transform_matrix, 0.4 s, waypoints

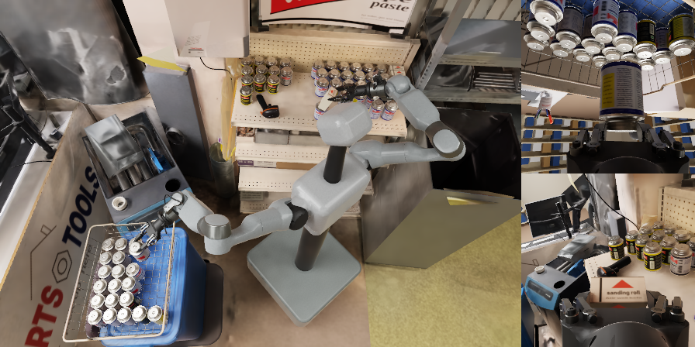R 322 -340 218, 75 48 -47, 46 -87 -15, 75. L 361 763 20, 7 90 -44, -99 10 5, 44. Camera -381 694 1503, 39 -33 -86, -65 -76 0
right matrix: 0.479 0.463 0.746 0.322 0.100 -0.873 0.477 -0.340 0.872 -0.154 -0.465 0.218; gripper: 0.075
left matrix: -0.089 -0.994 0.068 0.361 -0.430 0.100 0.897 0.763 -0.898 0.051 -0.437 0.020; gripper: 0.044

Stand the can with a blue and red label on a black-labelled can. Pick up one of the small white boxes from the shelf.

right matrix: 0.511 0.370 0.776 0.370 -0.039 -0.892 0.451 -0.293 0.858 -0.261 -0.442 0.208; gripper: 0.034
left matrix: -0.137 -0.958 0.252 0.398 -0.398 0.286 0.871 0.682 -0.907 0.019 -0.421 0.045; gripper: 0.000
